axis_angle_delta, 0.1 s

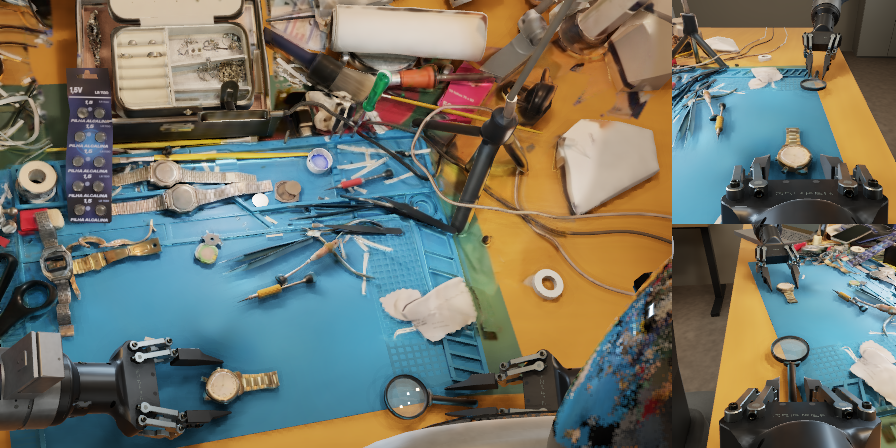R 246 -155 10, 10 84 -53, 99 -12 0, 27. L 272 108 8, 10 -89 -44, -99 -11 0, 56. Camera -7 201 947, 44 -22 -87, -10 -97 20

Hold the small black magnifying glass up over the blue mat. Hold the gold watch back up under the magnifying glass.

right position: 0.0 0.0 0.0; gripper: 0.0
left position: 0.1 0.1 -0.1; rotation: 0.73 -0.06 -0.68 0.6; gripper: 1.5
